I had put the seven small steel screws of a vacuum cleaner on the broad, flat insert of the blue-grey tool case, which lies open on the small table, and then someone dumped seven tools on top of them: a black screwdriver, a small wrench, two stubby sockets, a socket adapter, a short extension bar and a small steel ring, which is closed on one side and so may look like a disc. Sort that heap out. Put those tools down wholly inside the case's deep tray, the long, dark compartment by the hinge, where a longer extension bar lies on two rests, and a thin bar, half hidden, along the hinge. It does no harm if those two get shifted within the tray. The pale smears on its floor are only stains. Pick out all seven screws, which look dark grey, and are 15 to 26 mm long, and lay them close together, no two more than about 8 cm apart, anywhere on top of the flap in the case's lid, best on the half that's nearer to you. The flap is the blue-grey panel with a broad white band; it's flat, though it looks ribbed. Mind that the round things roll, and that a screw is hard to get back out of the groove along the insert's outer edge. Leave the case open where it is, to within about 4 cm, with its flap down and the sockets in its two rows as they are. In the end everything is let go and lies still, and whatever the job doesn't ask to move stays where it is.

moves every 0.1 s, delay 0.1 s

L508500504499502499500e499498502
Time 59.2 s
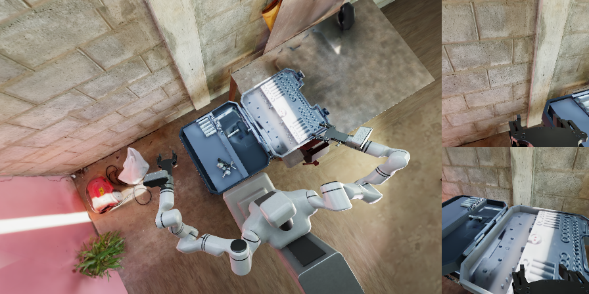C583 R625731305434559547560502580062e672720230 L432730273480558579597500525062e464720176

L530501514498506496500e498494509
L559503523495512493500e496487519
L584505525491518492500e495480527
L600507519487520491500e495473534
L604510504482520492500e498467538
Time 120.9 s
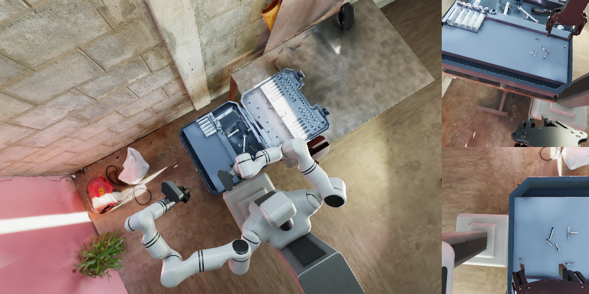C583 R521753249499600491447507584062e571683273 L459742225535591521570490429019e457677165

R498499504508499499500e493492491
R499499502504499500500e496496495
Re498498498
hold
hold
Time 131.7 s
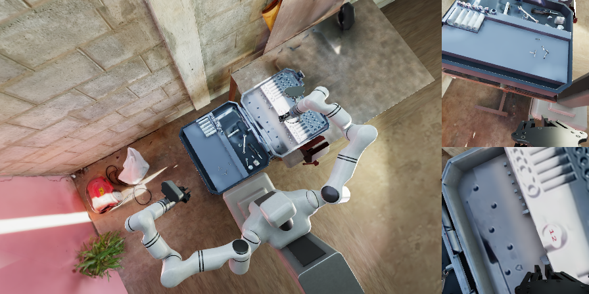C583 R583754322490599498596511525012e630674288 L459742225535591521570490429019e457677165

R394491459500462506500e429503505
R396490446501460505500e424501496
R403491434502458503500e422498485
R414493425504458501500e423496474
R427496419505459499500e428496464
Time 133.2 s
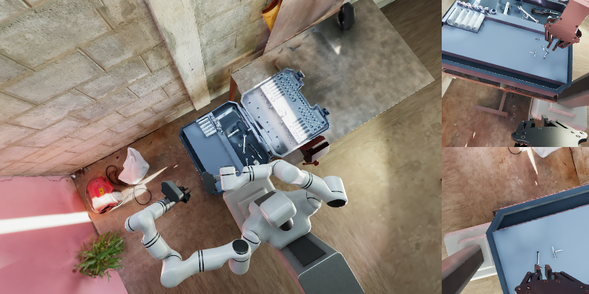C583 R507752246500600500474500597012e559674252 L459742225535591521570490429019e457677165

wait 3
R493509498
R486517497500500501500
R491521496e495512495
R499521498
R501515500
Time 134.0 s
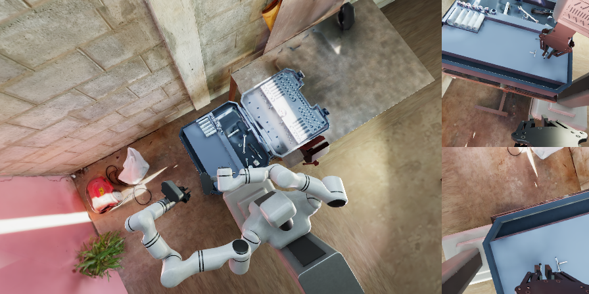C583 R503759245499600500474500597012e557678248 L459742225535591521570490429019e457677165

R501508501
R500505501
R500506501
R501504500500500500487
R501504500500500500487
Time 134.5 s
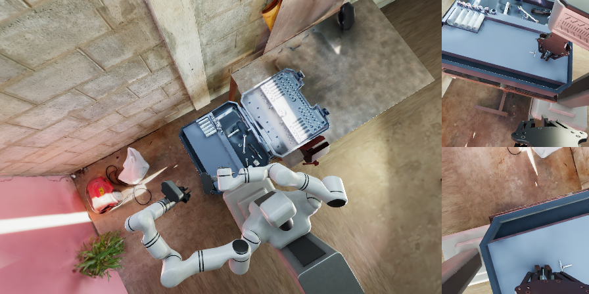C583 R503762246499600500474499597008e557679249 L459742225535591521570490429019e457677165

R501502499
R501502499
R501498499
R501494499
R501479498
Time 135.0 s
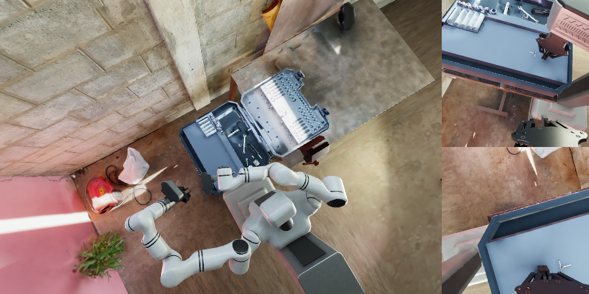C583 R503762246499600500474499597003e557679250 L459742225535591521570490429019e457677165

R500466499
R499476500
R499492500
hold
hold
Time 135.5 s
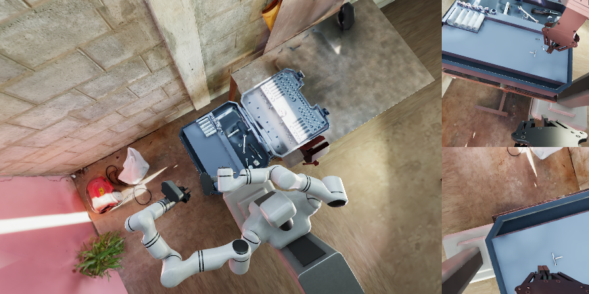C583 R504753245499600500474499597003e557675248 L459742225535591521570490429019e457677165

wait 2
R500499503499501501497e502499504
R501496513498506502498e506497513
R502492528497513503498e511496523
R505489543496520504498e517496533
R512489557495525505497e526496543
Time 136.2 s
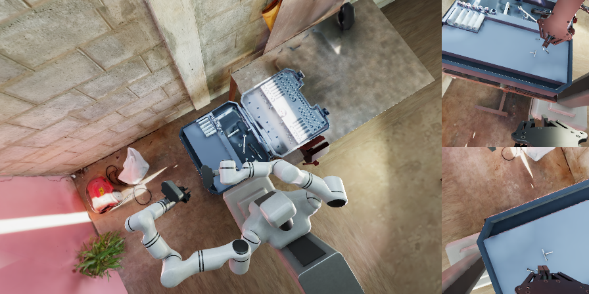C583 R504751252496600497487503599003e561674255 L459742225535591521570490429019e457677165

R522490570494530505498e537496550
R534493579494534504498e546498552
R548498583495538503498e556500550
R564503584496540501498e566501546
R579507582496541500498e573502538
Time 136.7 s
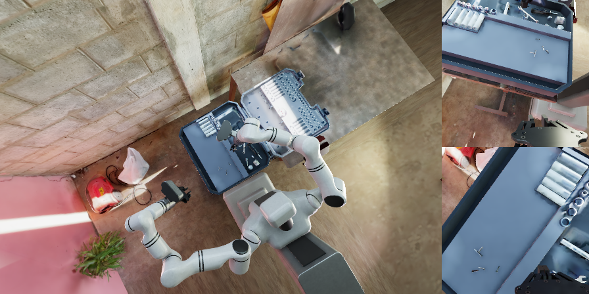C583 R520748289486599492544513589003e582673278 L459742225535591521570490429019e457677165

R592511574497542498498e577502528
R602514562498541496498e578501517
R606514548498539495498e574498506
R607513535499537493498e568496497
R601511522499533492498e559494491
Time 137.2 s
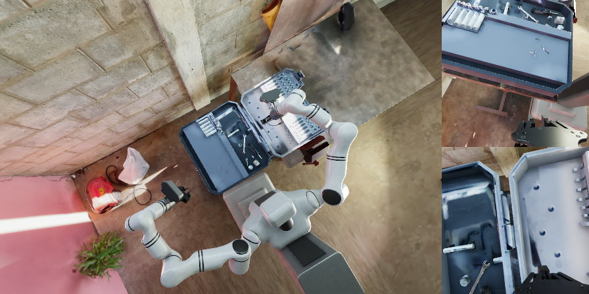C583 R568754320488599498593512535003e618673289 L459742225535591521570490429019e457677165

R589508511500528493498e549493487
R574505504500523493498e539492486
R555503500500516495498e527493488
R532502498500510497498e516495492
R514501499500504499498e506498497
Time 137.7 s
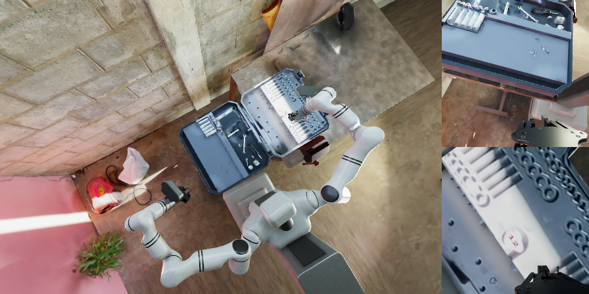C583 R605757325499600500600501494003e639670285 L459742225535591521570490429019e457677165

R503500500
hold
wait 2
R500508500
R500515500
R501513499
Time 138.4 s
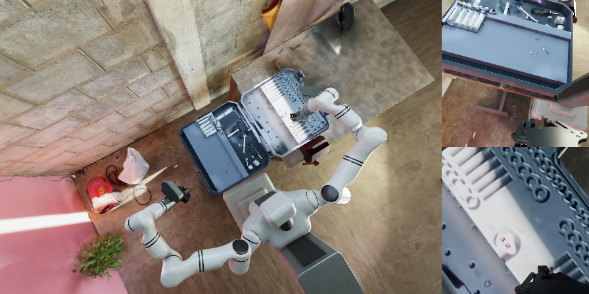C583 R607759325499600500600501492003e641670284 L459742225535591521570490429019e457677165

R501507499
R501502500500500499514
R501500500500500499512
R500495500500500500508
R501492500
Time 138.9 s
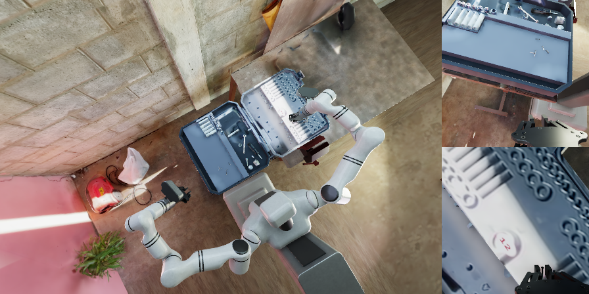C583 R607761325500600500600500492013e641671284 L459742225535591521570490429019e457677165

R500485501
R500480501
R500487501
R500495501
hold
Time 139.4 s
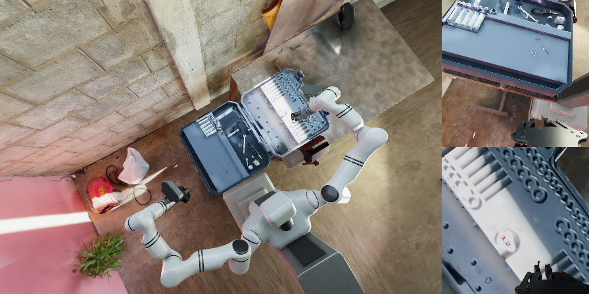C583 R607755325499600500600501492013e640669284 L459742225535591521570490429019e457677165

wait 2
R494500500e496501502
R478499500500500502500e489503506
R455499499500500504500e478506510
R432497495499500506500e466508514
R414495487498498507500e454509514
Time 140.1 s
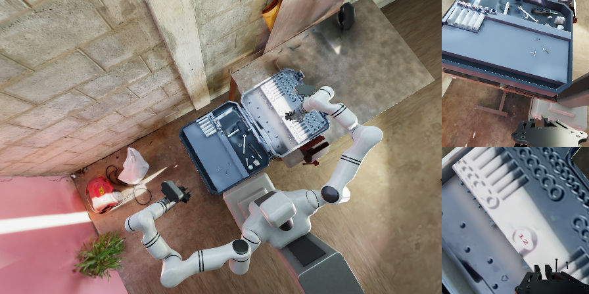C583 R595754324496600500599504490013e633670286 L459742225535591521570490429019e457677165

R401492477498497506500e443508512
R394490463498497505500e434506506
R393489448497496504500e428503497
R399490434497495502500e425501487
R409492422498495500500e424500476
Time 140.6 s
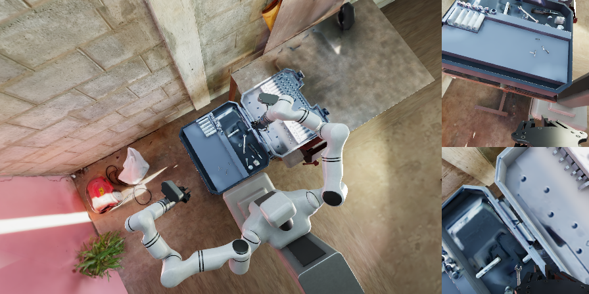C583 R544749307486599496599514490013e603672287 L459742225535591521570490429019e457677165

R423495414498495497500e427500466
R439500411500496495500e433500458
R455506413502497494500e442501453
R470510420503497493500e453503452
R483512432504498493500e463505454
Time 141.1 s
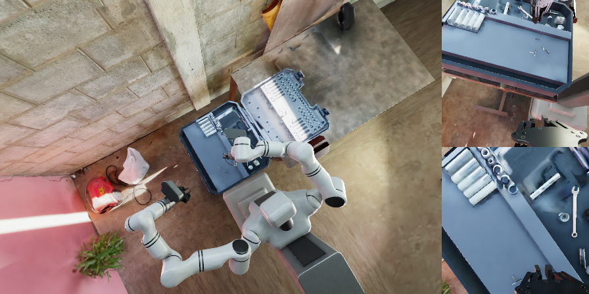C583 R512748264492600494599508493013e571672269 L459742225535591521570490429019e457677165

R492513445504499494500e473505461
R497511461504499496500e482505470
R500507477503499497500e490503482
R501504491e495502491
R500502499
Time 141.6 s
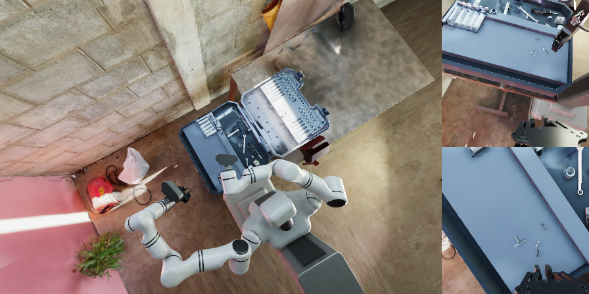C583 R509752243500600500600500494013e560674253 L459742225535591521570490429019e457677165

hold
hold
hold
hold
R501509507500508500500
R502517514500516500500
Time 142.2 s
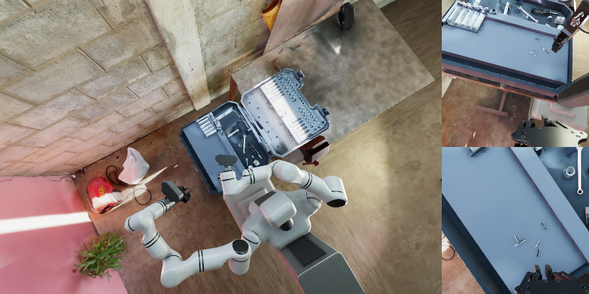C583 R509753243500600500600500492013e559675253 L459742225535591521570490429019e457677165

R502521511500510500500
R501521503
R501515500
R501508500
R500505500
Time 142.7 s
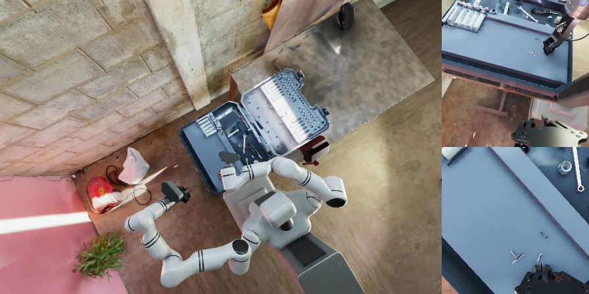C583 R509761246500600500598500481013e560679256 L459742225535591521570490429019e457677165

R500506500
R500505501500500500486
R500505501500500500486
R501503501
R501502501
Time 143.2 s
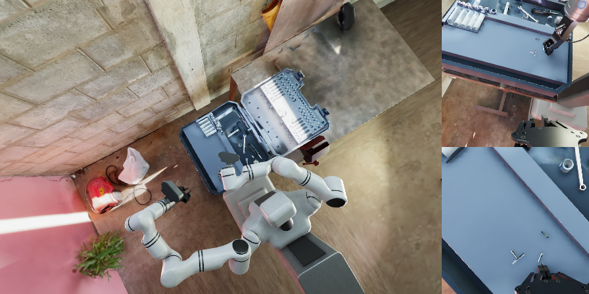C583 R509762246500600500598500481003e560679256 L459742225535591521570490429019e457677165

R501498501
R501494501
R500479501
R499465500
R499476501
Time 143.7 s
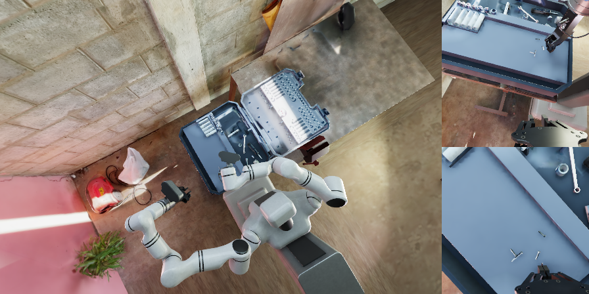C583 R510757246500600500598500481003e560678256 L459742225535591521570490429019e457677165

R499492501
hold
hold
R500499503e501499502
R500496513498499502498e506498511
R502492528497499504498e515497524
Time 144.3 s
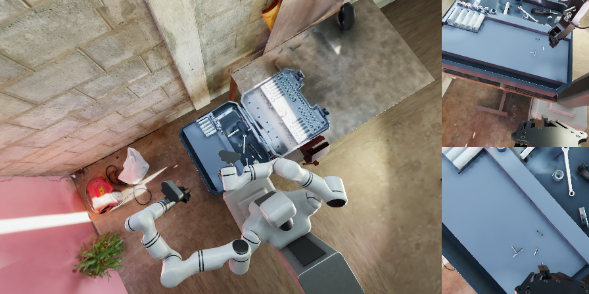C583 R509752247499600500598501482003e562674257 L459742225535591521570490429019e457677165

R506490545496500505498e524496535
R513490559496499507498e533497542
R524492571496500508498e545498548
R537496579497500507498e555499548
R553500584500501506498e564500543
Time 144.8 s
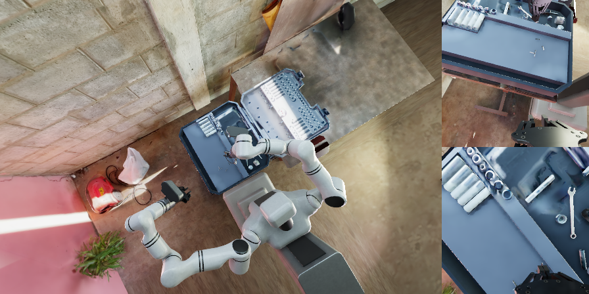C583 R516748274489599492599510487003e577673275 L459742225535591521570490429019e457677165

R569504583501502505498e574501537
R585509579502502503498e579501527
R598512570503503500498e581499516
R607513556504503497498e579496504
R611513541504502495498e574493494
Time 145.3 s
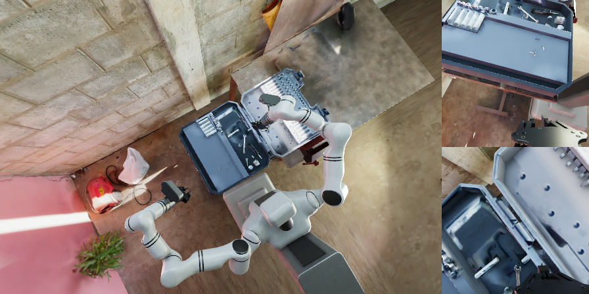C583 R556752313484599496598515490003e613673289 L459742225535591521570490429019e457677165

R609512526503501493497e566491486
R602509514502501493497e556489481
R590506504501501493497e545487478
R575503498501501493497e534487479
R554501495500501494497e523490484
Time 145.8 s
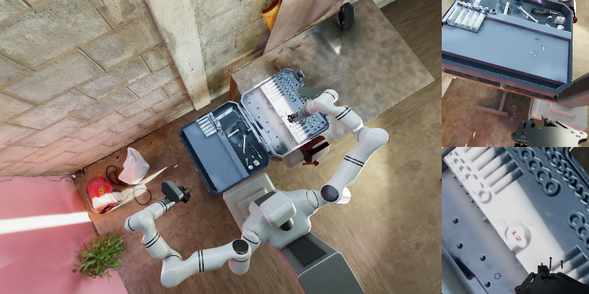C583 R605757322496600500600504493003e642669283 L459742225535591521570490429019e457677165

R532500496500501496497e512494490
R513500498e505497495
R503500500
hold
hold
